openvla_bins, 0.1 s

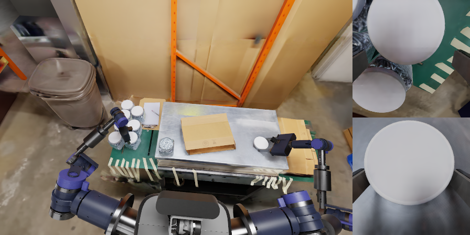R 576 177 1266, -48 13 87, 61 -67 43, 88. L -343 135 1348, -1 54 84, 44 76 -48, 90. Camera 1360, 2 -53 -85

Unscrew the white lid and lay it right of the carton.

128 128 128 128 128 128 134 128 128 128 128 129 128 255
